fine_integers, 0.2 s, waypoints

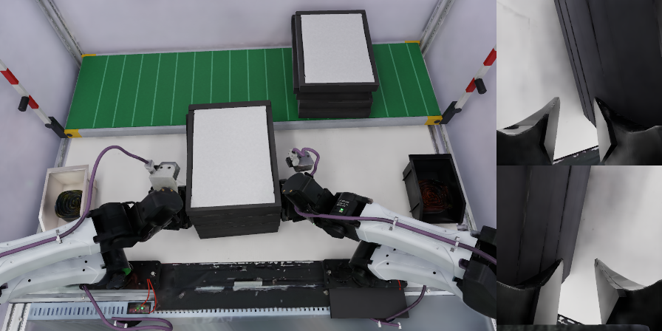R 161 -121 85, 60 34 -73, 28 -94 -21, 36. L 145 139 89, 65 -29 -71, -16 -96 24, 37. Camera -177 -51 953, 46 3 -89, 0 -100 -4
16117,-12071,8452,-26554,-2699,-9702,3593,14529,13897,8889,26625,-851,10235,3716

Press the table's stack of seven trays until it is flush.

16954,-12845,8704,-26337,-2984,-10251,3784,15061,15411,8736,26892,-1264,10721,3844
